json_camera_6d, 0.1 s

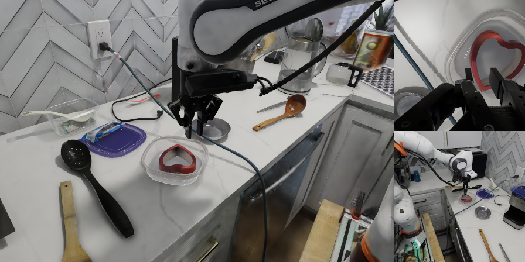R -7 2 654, -5 85 53, -90 19 -39, 26. Camera 468, 6 -85 -53
{"arm": {"position": [-0.007, 0.002, 0.654], "rotation": [0.428, 0.500, -0.753, -0.902, 0.186, -0.390], "gripper": 0.026}}

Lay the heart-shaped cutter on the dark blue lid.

{"arm": {"position": [-0.008, 0.017, 0.662], "rotation": [0.424, 0.501, -0.755, -0.904, 0.184, -0.386], "gripper": 0.027}}
